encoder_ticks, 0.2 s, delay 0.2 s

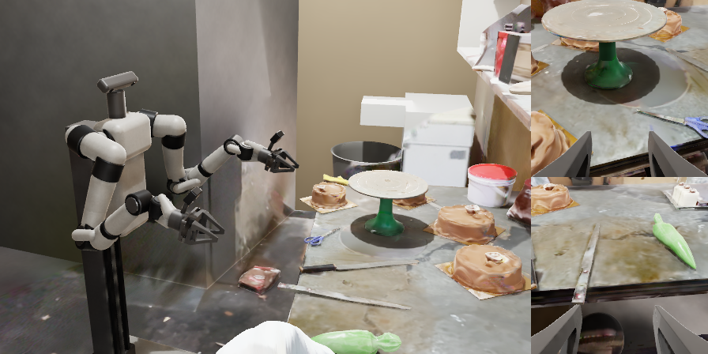R joints 12 20 30 -145 25 55 -16, 558 -310 190, 97 10 -23, 10 -99 0, 49. L joints 12 18 26 -146 25 56 -10, 559 302 188, 97 -5 -24, -5 -100 0, 39. Torso joints 640. Base. Camera 1216 -1565 871, -36 87 -34, 92 38 0
2187,2274,2386,403,2336,2679,1867,49,2186,2258,2348,390,2329,2691,1935,39,640,0,0,2048

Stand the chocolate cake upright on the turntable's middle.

2187,2274,2386,403,2335,2679,1867,50,2186,2258,2348,390,2329,2691,1935,40,640,17,-10,2043
